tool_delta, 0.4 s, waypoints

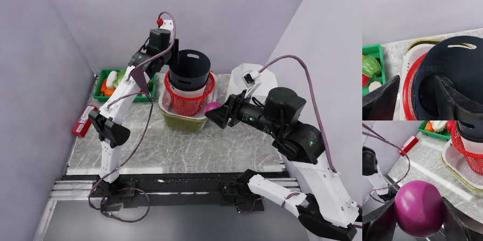R 116 440 303, -73 25 64, 67 45 59, 61. L -39 492 635, 21 37 91, 98 -7 -20, 53. Camera 864, 2 86 51, 100 -2 0

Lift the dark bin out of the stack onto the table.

R500500500500500500460 L484501516500496501501
